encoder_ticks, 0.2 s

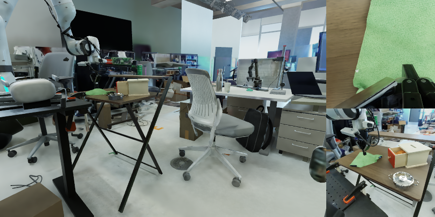R joints -2 28 11 -129 -13 155 17, 526 96 64, -1 1 -100, -4 100 1, 0. Camera -14 -1219 202, 67 71 -24, 73 -69 0
2020,2361,2174,586,1899,3814,2246,0

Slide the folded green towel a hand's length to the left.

2053,2432,2143,624,1877,3851,2287,0
